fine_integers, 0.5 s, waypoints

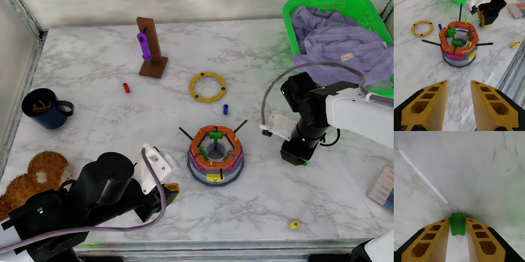R 273 -209 12, 0 1 -100, 85 -53 0, 25. L 175 94 122, 47 -57 -68, -77 -64 1, 36. Camera -4 8 696, 45 4 -89, -1 -100 -5
27339,-20943,1227,-27462,-15139,-66,2461,17543,9428,12191,23483,-11025,10289,3553

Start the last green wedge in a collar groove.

27196,-21122,1325,-27525,-15166,18,0,17533,9446,12162,23476,-11030,10289,3574
